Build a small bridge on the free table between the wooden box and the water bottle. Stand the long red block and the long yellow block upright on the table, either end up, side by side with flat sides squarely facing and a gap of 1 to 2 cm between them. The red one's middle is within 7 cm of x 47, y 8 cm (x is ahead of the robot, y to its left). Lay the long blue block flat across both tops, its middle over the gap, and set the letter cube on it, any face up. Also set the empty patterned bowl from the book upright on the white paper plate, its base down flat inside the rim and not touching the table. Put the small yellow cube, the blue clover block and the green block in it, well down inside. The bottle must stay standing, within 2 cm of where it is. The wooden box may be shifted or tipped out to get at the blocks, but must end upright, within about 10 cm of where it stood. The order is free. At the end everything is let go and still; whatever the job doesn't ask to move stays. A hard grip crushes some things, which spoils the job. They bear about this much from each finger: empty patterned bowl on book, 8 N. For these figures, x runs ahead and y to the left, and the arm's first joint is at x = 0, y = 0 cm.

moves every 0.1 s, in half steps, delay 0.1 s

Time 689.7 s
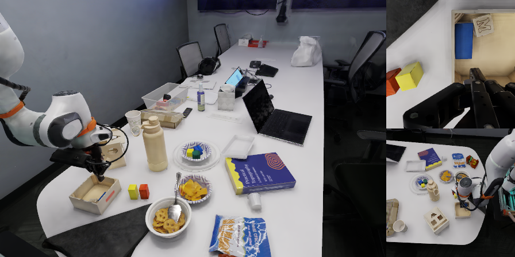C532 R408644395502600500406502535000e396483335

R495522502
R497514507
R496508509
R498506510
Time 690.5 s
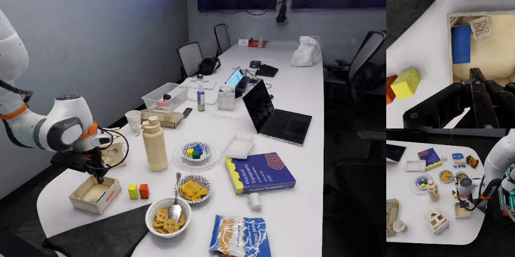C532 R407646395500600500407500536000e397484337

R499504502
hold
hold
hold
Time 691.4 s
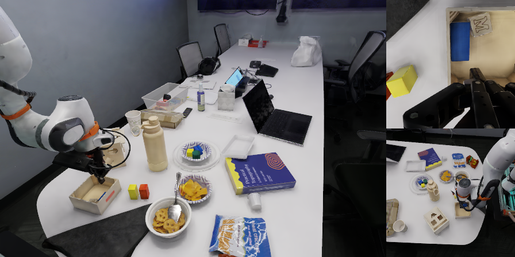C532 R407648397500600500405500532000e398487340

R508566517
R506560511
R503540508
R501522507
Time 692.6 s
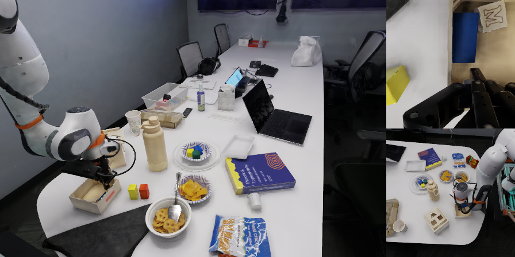C532 R408659399500600500405500530000e400495348

R501528503
R501518503
R496508494
R492504483501498498500
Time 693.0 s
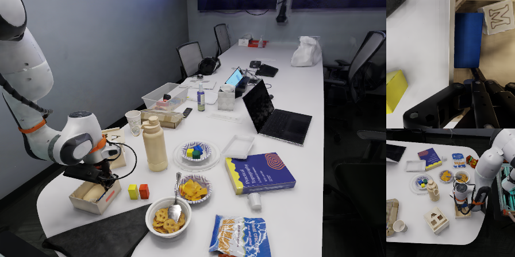C532 R408662398500600499405500530000e400498350

R487500481500490500500
R486500478500482500500
R485498480500478500500
R487498481501474498500
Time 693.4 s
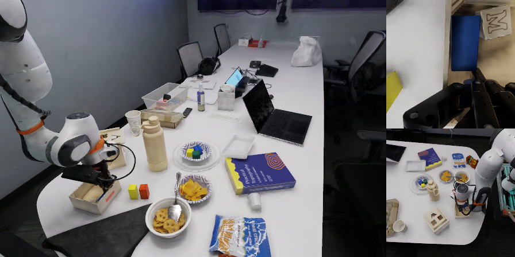C532 R405663398499600500403499524000e400498350

R487498481499472497500
R487496481499472497500
R485496480499470497500
R486496478499470497500
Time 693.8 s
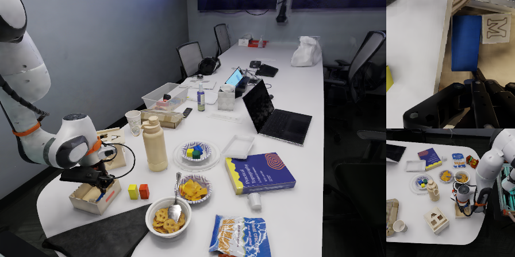C532 R404663397499600500401499514000e399498350

R484496477499470497500
R487494476499470497500
R488494474499470497500
R488494474499470497500
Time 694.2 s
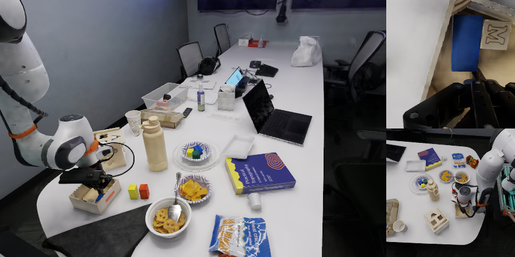C532 R401663396499600500400499498000e399498350

R488492474499470497500
R486492474499470497500
R488492474499472497500
R489490475499474497500
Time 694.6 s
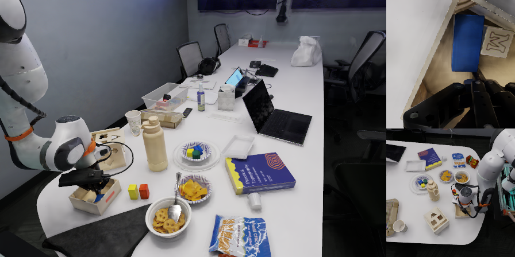C532 R399664394499600500401499485000e399498350

R493490477499482497500
R496488480499488497500
R500472487499492497500
R502458492
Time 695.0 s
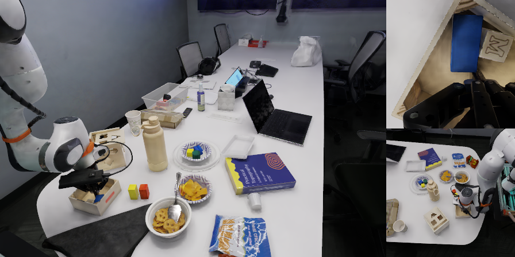C532 R398664394499600500402499479000e399497350

R502424492
R501396487
R506374478495502487540
R507362470492510474540
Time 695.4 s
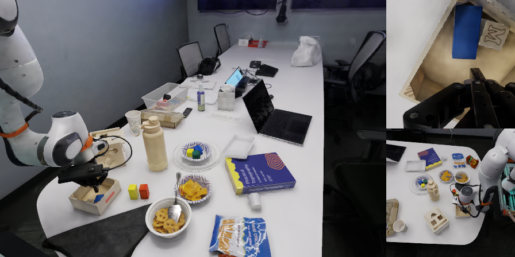C532 R399655397501600502403501478003e396492344

R501392465492514470540
R491430463494516471532
R492476461494512480523
R507510466495510487514
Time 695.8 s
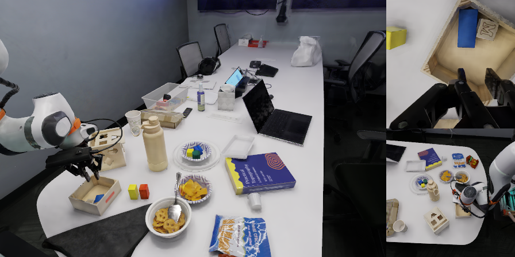C532 R398643396513599500403513482040e387484334

R517516473494508493500
R520512481494506493500
R515504487498506495500
R510500492498504495500
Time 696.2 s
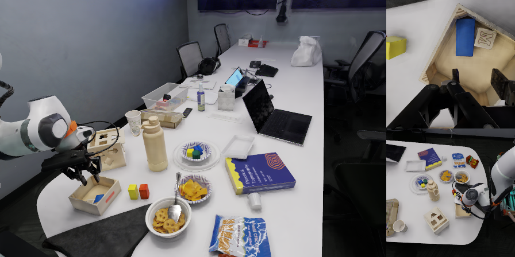C532 R399645393515599498403515483045e385485334

R508498493499504497500
R508498493
R505498494
R503498493
